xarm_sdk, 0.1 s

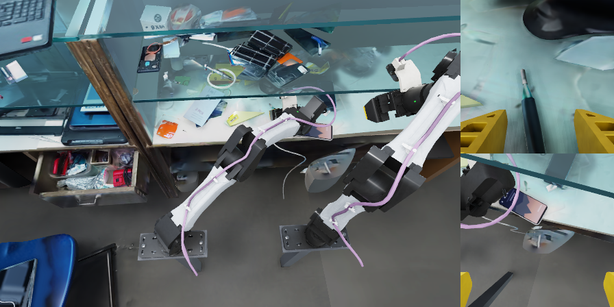R 261 -383 703, 51 15 -84, 28 -96 -1, 93. L 479 -176 429, 82 22 -53, 26 -96 0, 47. Camera -170 35 1261, 49 -1 -87, -5 -100 -2
right.set_servo_cartesian([261.3, -383.4, 702.6, -179.6, -32.4, 15.8])
right.set_gripper_position(850)
left.set_servo_cartesian([478.9, -176.1, 428.7, -179.7, -58.3, 14.9])
left.set_gripper_position(425)

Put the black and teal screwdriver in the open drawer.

right.set_servo_cartesian([261.1, -383.4, 702.8, -179.7, -32.4, 15.8])
left.set_servo_cartesian([476.5, -176.4, 411.0, -178.7, -55.2, 13.2])
left.set_gripper_position(413)
